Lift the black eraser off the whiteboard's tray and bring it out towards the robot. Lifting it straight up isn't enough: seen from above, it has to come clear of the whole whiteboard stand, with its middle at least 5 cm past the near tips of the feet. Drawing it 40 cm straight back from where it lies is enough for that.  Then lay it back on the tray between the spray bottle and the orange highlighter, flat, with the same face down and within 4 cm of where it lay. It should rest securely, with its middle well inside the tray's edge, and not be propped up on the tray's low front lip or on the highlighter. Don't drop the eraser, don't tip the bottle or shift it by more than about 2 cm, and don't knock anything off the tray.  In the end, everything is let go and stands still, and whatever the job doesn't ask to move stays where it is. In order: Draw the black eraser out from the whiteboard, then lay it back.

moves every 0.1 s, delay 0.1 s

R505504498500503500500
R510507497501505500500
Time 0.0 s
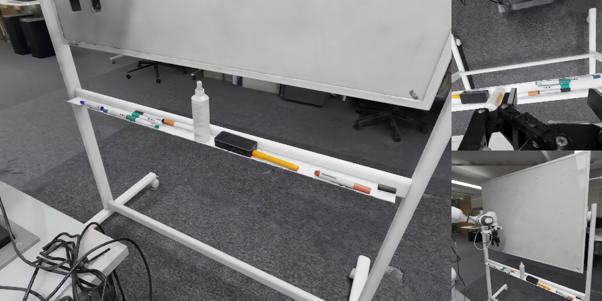C534 R415528443505600496422506563088e350454343

R522515494502512500500
R534522491503517500500
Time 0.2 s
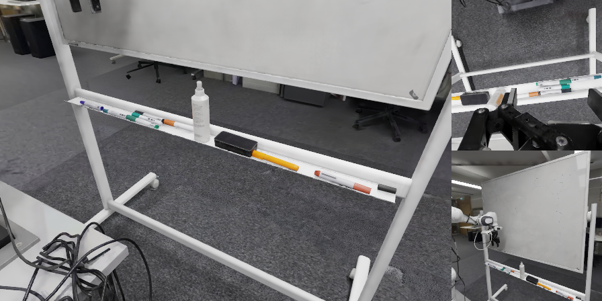C534 R416529442504600496424506564088e351454343

R533521492503516500500
R536523491504517500500
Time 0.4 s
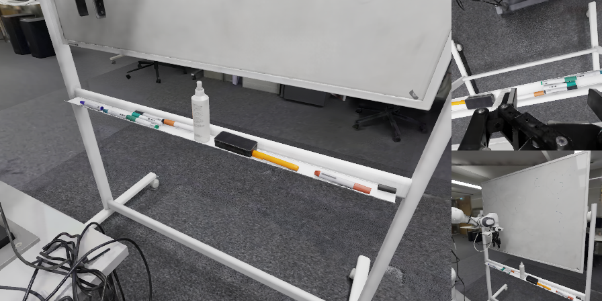C534 R422533440504600497430505571088e351454344

R537524492504519500500
R533522493504518500500
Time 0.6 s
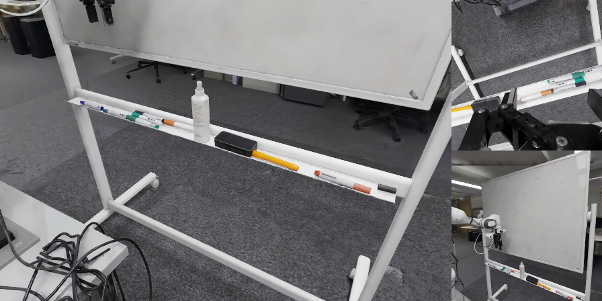C534 R426536439503600498436504577088e352453345

R535523492504519500500
R537525492504520500500
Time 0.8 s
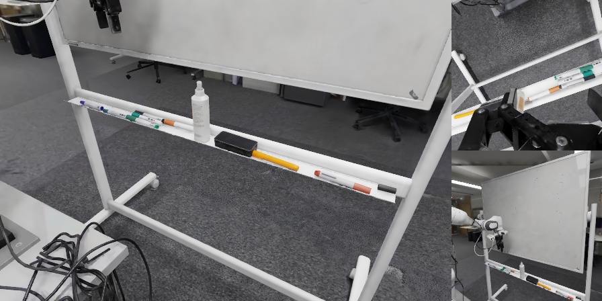C534 R430538438503600499441503581088e353453346

R533522494504518500500
R535524493504519501500
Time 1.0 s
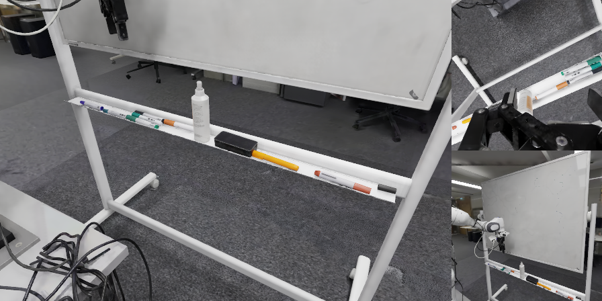C534 R436543436504600500451502587088e355453348

R536525493505520501500
R533522494505518501500
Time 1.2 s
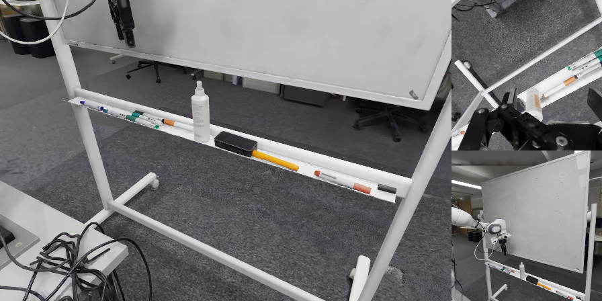C534 R440545435504600501457501590088e356453349

R535524493505519501500
R537525493505520501500
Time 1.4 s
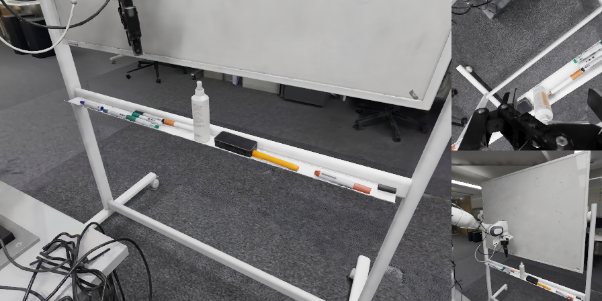C534 R446550433503600503467498594088e359452352

R533522494504519501500
R536524493504519501500
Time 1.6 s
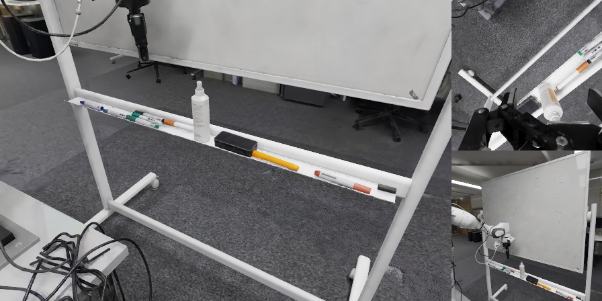C534 R451553431503600504476497597088e361452354

R538525493505520500500
R535522495505519500500
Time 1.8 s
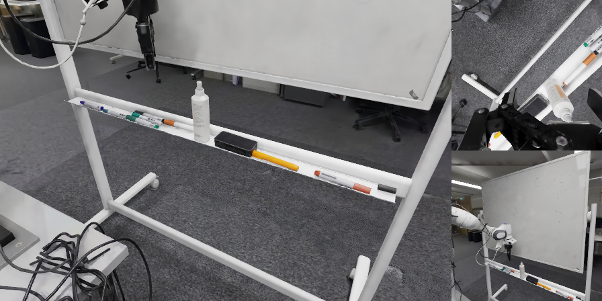C534 R456557430504600506484495599088e364452356

R537523494505520500500
R539524493504520501500
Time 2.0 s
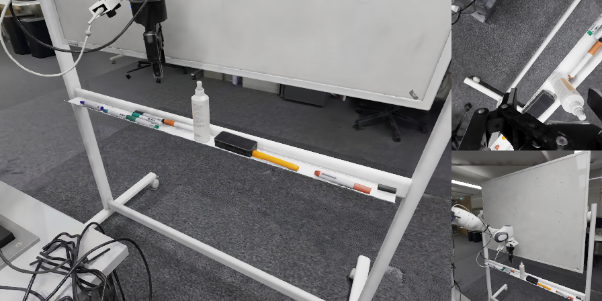C534 R460560428504600507493493600088e366453358

R536521494504518501500
R540522494504519501500
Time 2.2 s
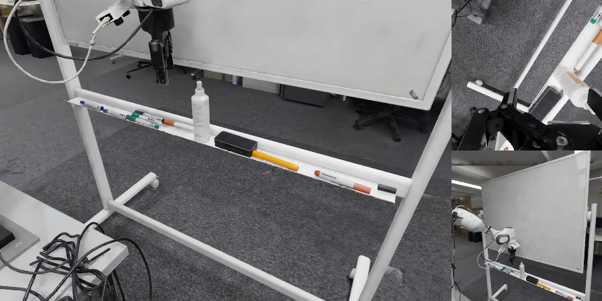C534 R465564427505600508502492600088e369453360

R543522495504520500500
R540520496504519500500
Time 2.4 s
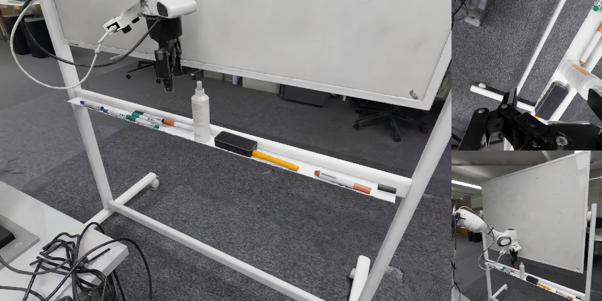C534 R469567425505599510511490599088e372454363

R542522496504520500500
R544524495505522501500
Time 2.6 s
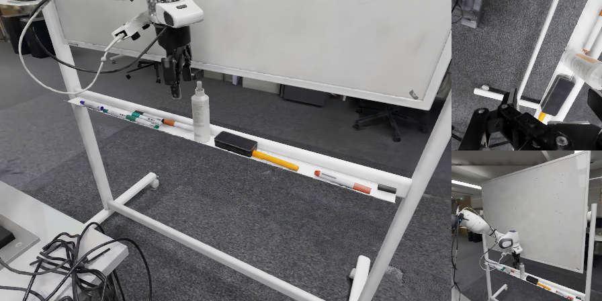C534 R474571424506599511520488597088e376455365

R538519497504518500500
R537520498504520500500
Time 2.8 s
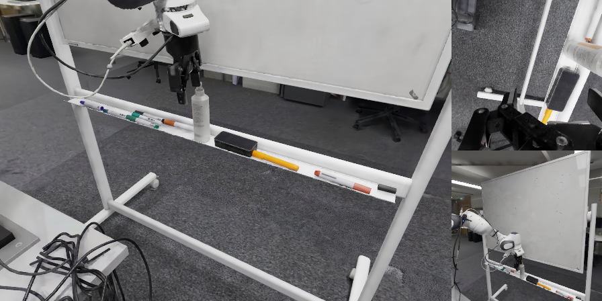C534 R479574422507599512530486594088e379456367

R536520500504523500500
R539524502504522500500
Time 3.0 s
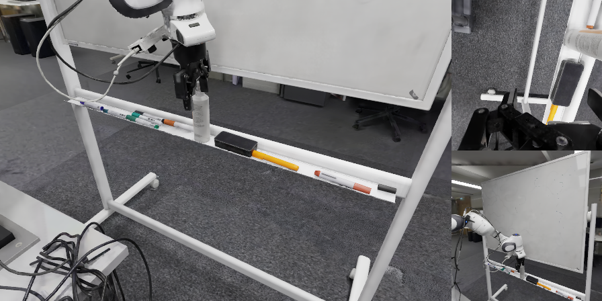C534 R483577422508599513539485591088e383457369

R543529503504519500500
R537524504503513500500
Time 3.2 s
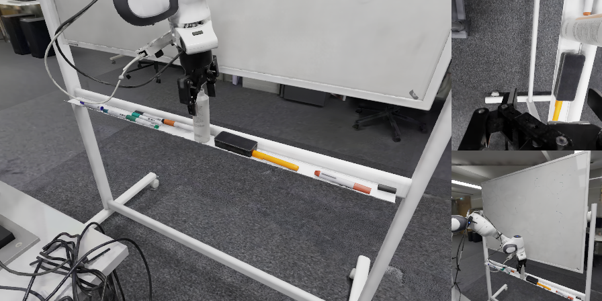C534 R486579422509599513546484587088e385458371

R537527507502509500500
R537530511501505500500
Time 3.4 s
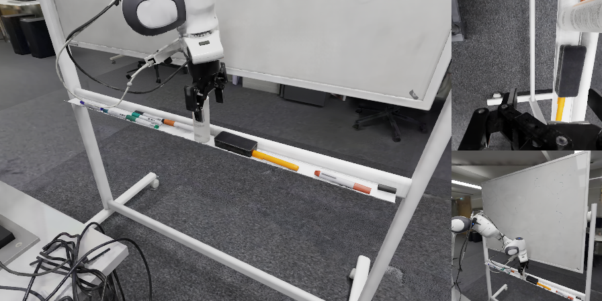C534 R490584422509599514551483584088e389460374

R539533515501503500500
R533527513
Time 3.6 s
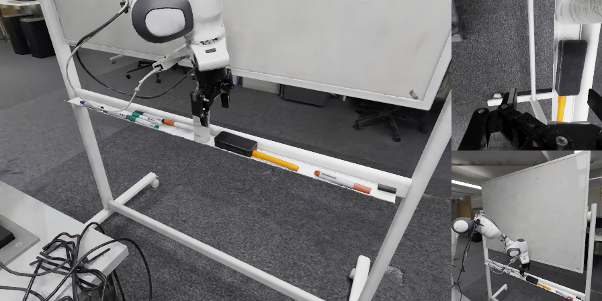C534 R493588423509599514553484583088e393463377

R531527516
R528524517
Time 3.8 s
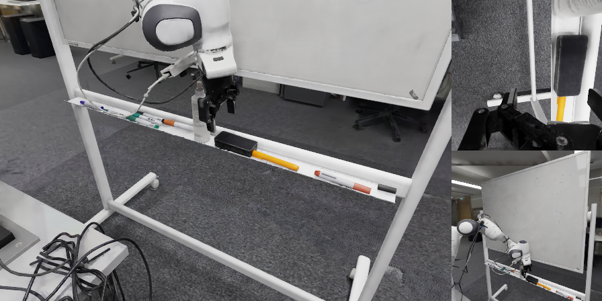C534 R498593424509599513554484583088e398467381

R526522517
R524519516
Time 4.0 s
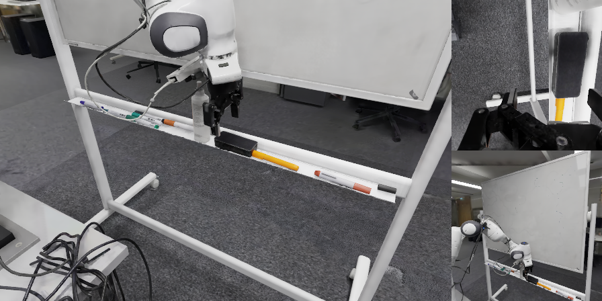C534 R499596426509599513554485583088e400469383

R521517514
R519513512
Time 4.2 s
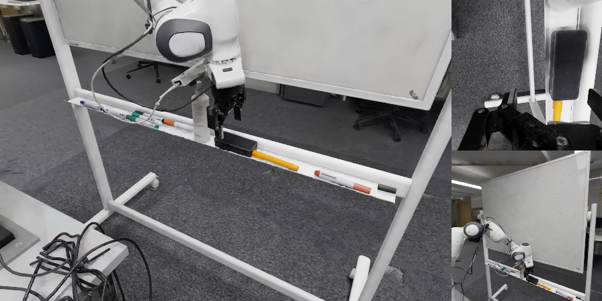C534 R501599428509599512554485583088e403471384

R517510511
R516508510503500499500
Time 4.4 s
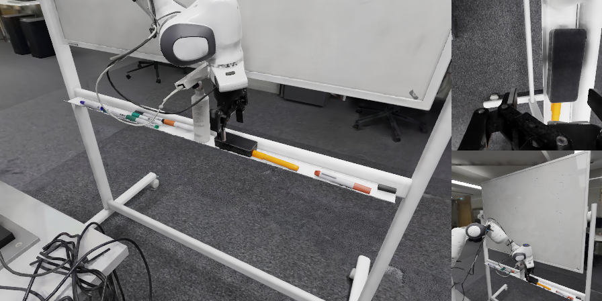C534 R503601429509599512554485583088e404473386

R515507510503500499500
R514507509
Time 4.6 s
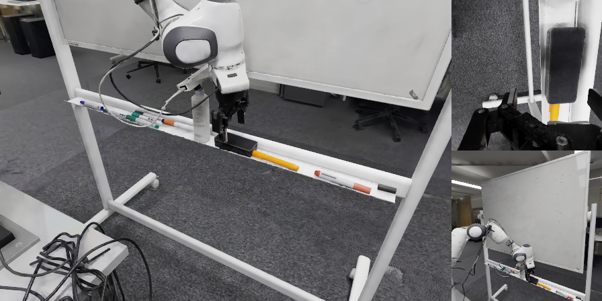C534 R504602430509599513554484582088e406474387

R513507509
R512506508
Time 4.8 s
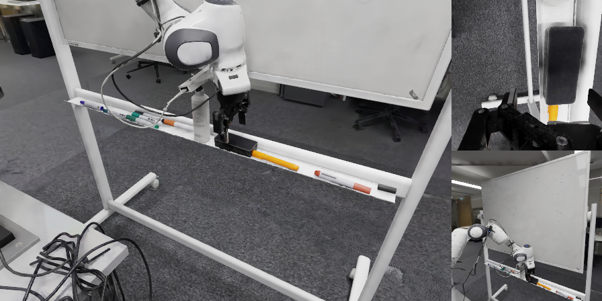C534 R505603431509599513554484582088e406475387

R511504506
R510501505
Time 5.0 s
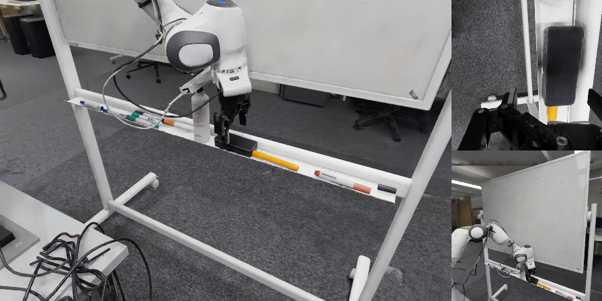C534 R505604431509599513554484582088e407476388

R509500504
R509499504
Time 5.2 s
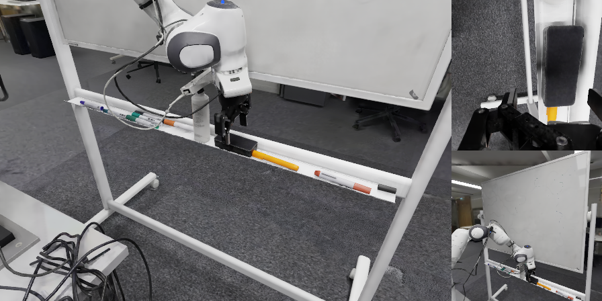C534 R505605431509599513554484582088e407476388

R508499504
R507500503
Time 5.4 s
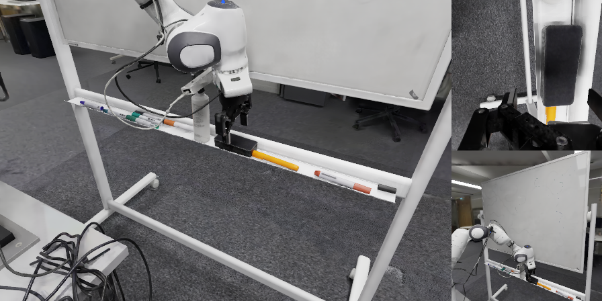C534 R506604432509599513554484582088e408476388

R505500502
R502501502
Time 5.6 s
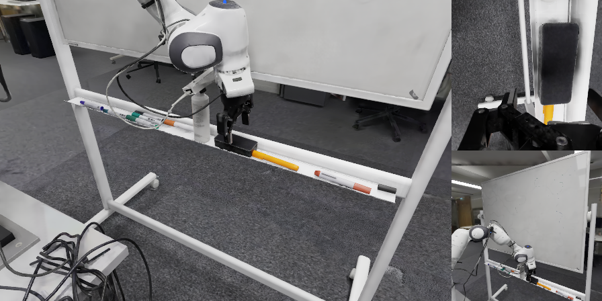C534 R507604432510598515554482582088e408477387

hold
hold
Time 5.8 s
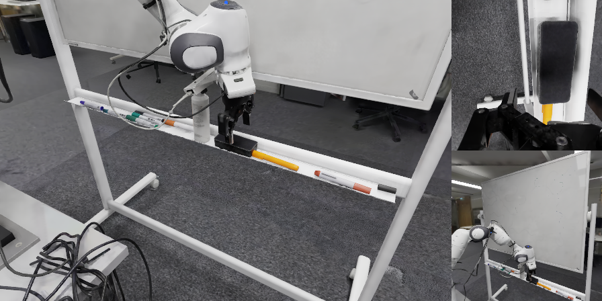C534 R508605432510598515554482582088e409477387

hold
hold
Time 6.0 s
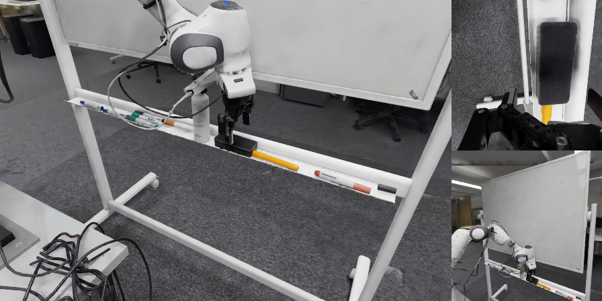C534 R507605433510598515554482582088e409477387

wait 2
R502503501
R504507504
R507514507
R508518509
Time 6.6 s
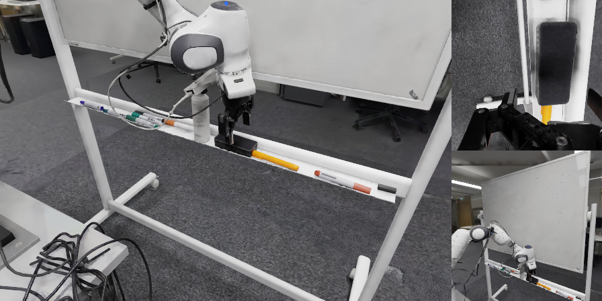C534 R508605433510598515554482582088e409478388

R509520510
R508515508
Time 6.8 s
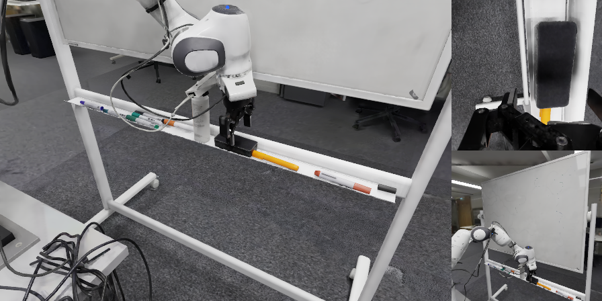C534 R508608434510598515554482582088e410480389

R507513506
R506511504
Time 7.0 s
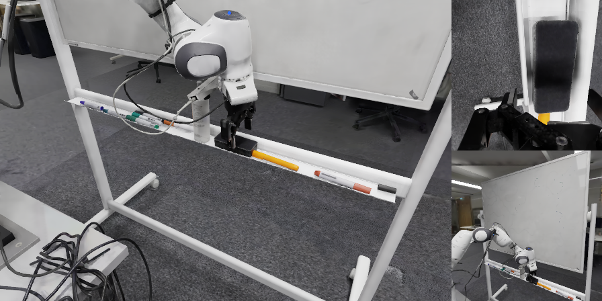C534 R509611435510598515554482582088e412482390

R504510503
R503509503
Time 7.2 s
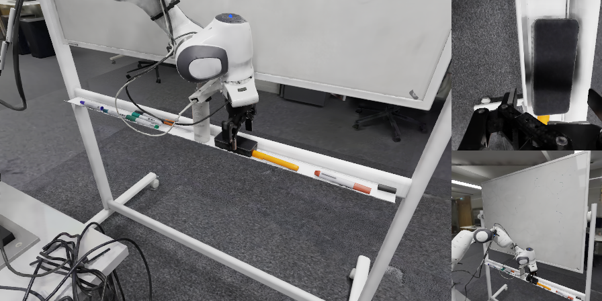C534 R510612435510598515554482582088e413483390

R503508502
R502508502
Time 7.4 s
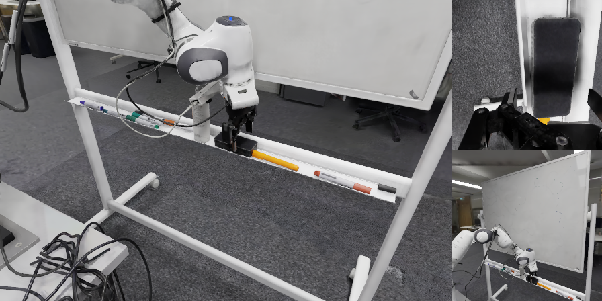C534 R510613436510598515554482582088e413484391

R502507501
R502507501
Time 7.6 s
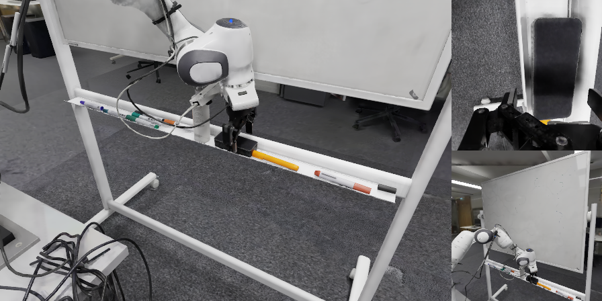C534 R510614436510598515554482582088e414484391

R502504501
R502502501
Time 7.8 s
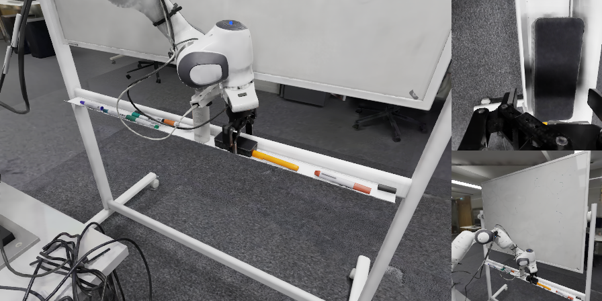C534 R510615436510598515554482582088e414485391

R502501501
hold
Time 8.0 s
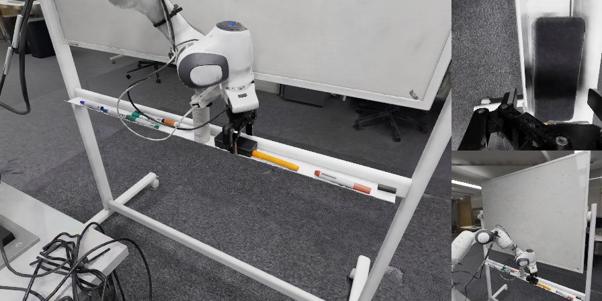C534 R510615436510598515554482582088e414485391

hold
hold
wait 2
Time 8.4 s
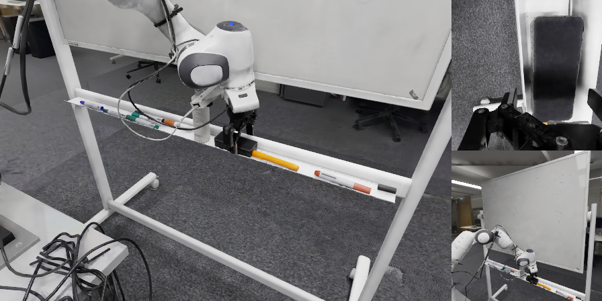C534 R511615436510598515554482582088e414485391

hold
hold
R499500500500500500460
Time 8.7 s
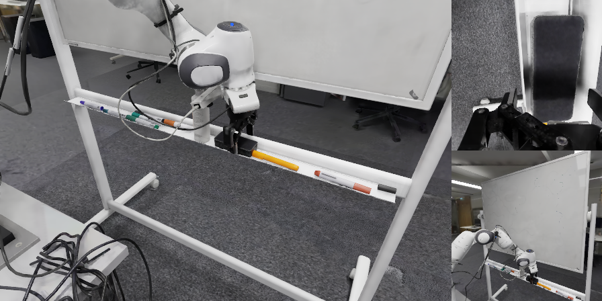C534 R511616436510598515554482582088e415485391

R500500500500500500460
R500499500500500500460
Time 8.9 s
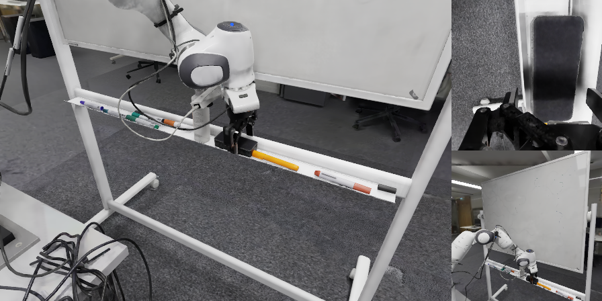C534 R511616436510598515554482582075e415485391

R500499500500500500460
R500499500500500500460
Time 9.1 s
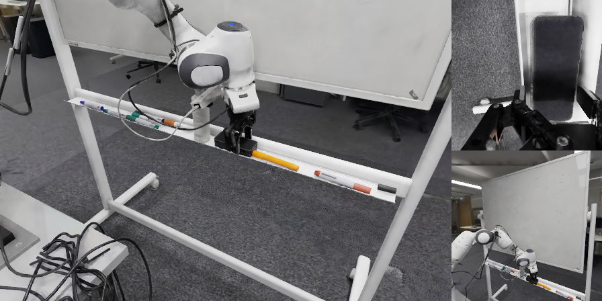C534 R511616436510598515554482582057e415485391

R499499500500500500460
R499500499500500500460
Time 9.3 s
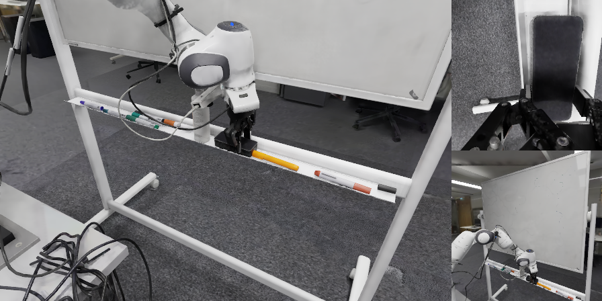C534 R511615436510598515554482582053e415485391

R499500499500500500460
R497492500500500500460
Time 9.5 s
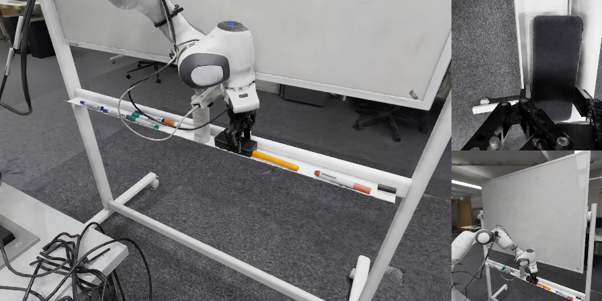C534 R511615436510598515554482582053e414485391

R496485500
R491473496
R486462492
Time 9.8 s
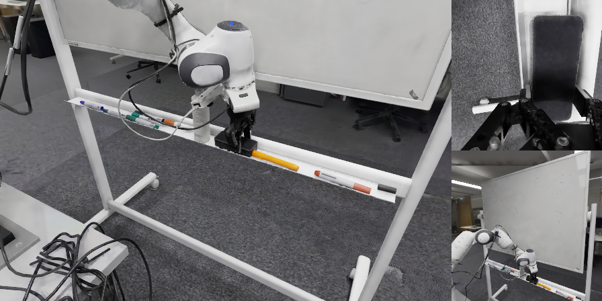C534 R511614437511598515554481582053e414485391

R478464478
R469470463498499502490
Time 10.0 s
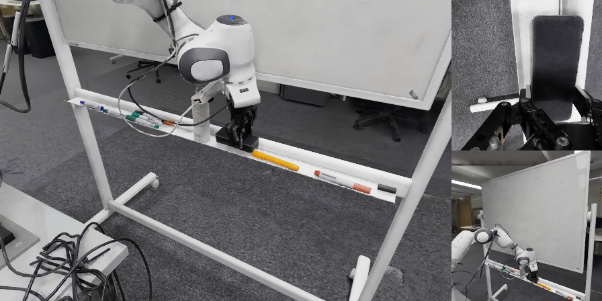C534 R512611437512598516554480582053e413483390

R465479458498498503490
R462484453498498503490
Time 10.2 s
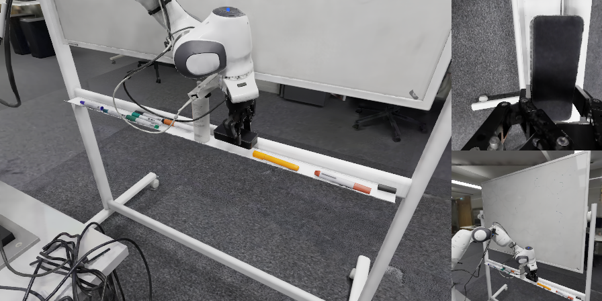C534 R510607433512598516553480582053e411479388

R462486451499498502490
R462486450
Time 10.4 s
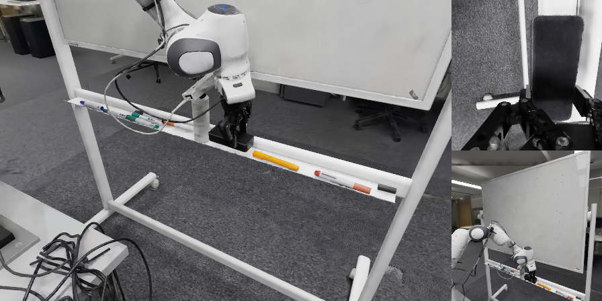C534 R505605426510598515553482583053e408475385

R468487460
R467486460
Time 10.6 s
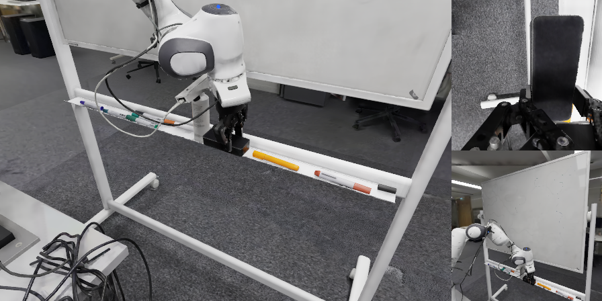C534 R502605419510598515552482583053e406472382

R467486459
R465486455500499500490
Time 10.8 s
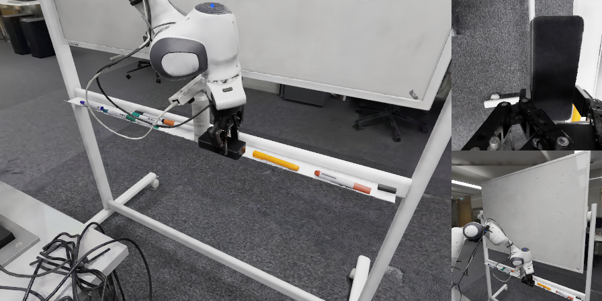C534 R500604416509598515552482583053e404470380

R469488462
R469487461
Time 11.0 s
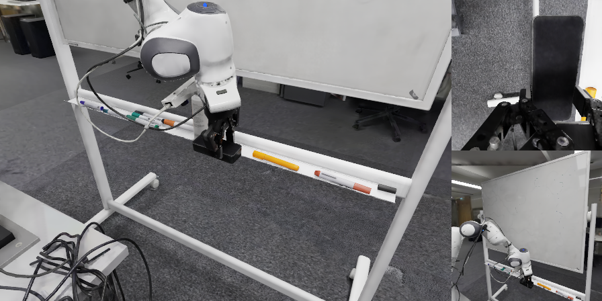C534 R497603410509598515552482584053e402468377

R468487460
R466487456500499500490
